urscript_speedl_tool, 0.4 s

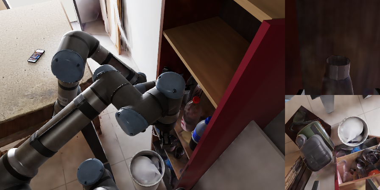R 71 696 327, 0 100 0, -5 0 100, 63. L 237 785 694, 87 22 45, 47 -3 -88, 88. Camera 1194, 0 80 60, 100 0 0

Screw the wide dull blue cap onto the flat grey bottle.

speedl(in_tool([0.000, 0.000, 0.000, 0.00, 0.00, 0.00]), a=5) # right
rq_move(72) # right
speedl(in_tool([0.000, -0.001, 0.002, 0.00, 0.00, 0.00]), a=5) # left
rq_move(0) # left
